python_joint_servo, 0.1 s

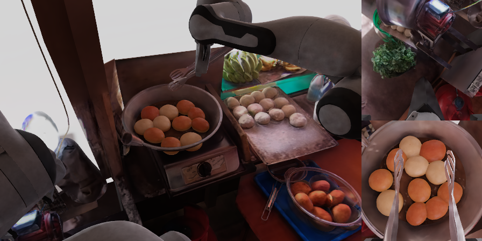R joints 36 27 -11 -72 11 104 -6, 625 41 409, 4 13 -99, 97 -26 0, 57. L joints 32 -59 15 -153 13 95 35, 154 512 408, 0 -1 -100, 75 -66 0, 78. Camera -242 279 983, 72 -15 -67, -20 -98 0
right.servo_j([0.624, 0.473, -0.196, -1.255, 0.192, 1.808, -0.105])
right.gripper.move(0.057)
left.servo_j([0.556, -1.031, 0.263, -2.676, 0.224, 1.653, 0.605])
left.gripper.move(0.078)

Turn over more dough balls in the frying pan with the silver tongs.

right.servo_j([0.621, 0.473, -0.192, -1.255, 0.192, 1.808, -0.105])
right.gripper.move(0.056)
